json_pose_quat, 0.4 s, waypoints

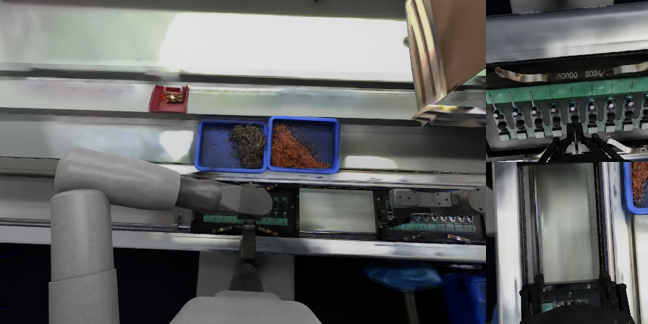R 298 -381 110, 0 48 -88, 100 1 0, 71. L 280 -1 42, 0 -1 -100, 0 100 -1, 2. Camera 217 8 917, 24 2 -97, 5 -100 -1
{"right": {"position": [0.298, -0.381, 0.110], "rotation": [0.175, -0.681, -0.689, -0.174], "gripper": 0.071}, "left": {"position": [0.280, -0.001, 0.042], "rotation": [0.002, -0.001, 1.000, -0.003], "gripper": 0.002}}

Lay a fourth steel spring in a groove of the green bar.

{"right": {"position": [0.298, -0.382, 0.110], "rotation": [0.175, -0.681, -0.689, -0.175], "gripper": 0.072}, "left": {"position": [0.259, -0.014, 0.029], "rotation": [0.002, 0.002, 1.000, -0.001], "gripper": 0.000}}
